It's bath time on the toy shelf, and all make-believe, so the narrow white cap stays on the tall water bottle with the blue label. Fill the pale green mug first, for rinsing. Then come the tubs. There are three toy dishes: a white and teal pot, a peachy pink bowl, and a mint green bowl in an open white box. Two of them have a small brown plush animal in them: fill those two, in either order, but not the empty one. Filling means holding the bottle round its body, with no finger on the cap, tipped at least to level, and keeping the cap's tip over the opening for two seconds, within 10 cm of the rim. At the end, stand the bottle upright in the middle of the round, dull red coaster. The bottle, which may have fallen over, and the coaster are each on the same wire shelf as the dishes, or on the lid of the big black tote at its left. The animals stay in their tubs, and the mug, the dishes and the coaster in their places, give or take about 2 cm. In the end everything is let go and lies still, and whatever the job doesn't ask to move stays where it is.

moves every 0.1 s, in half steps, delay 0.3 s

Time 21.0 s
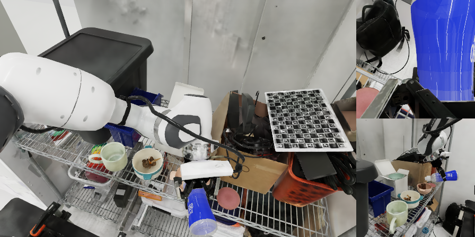C545 R519670323505585448401498488063e426556302

hold
R498496502
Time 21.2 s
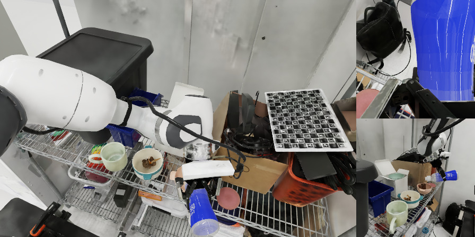C545 R520671323506585447401499487063e426557302

R496496499
R496496499
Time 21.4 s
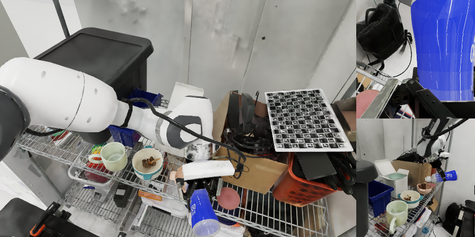C545 R520671323506584446401499487063e426558303

R496498497
R496498497
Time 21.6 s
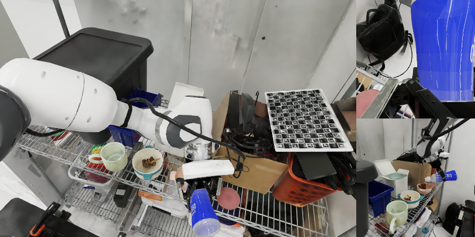C545 R521671323507584446401499487063e426559303

R496498499
R496500499
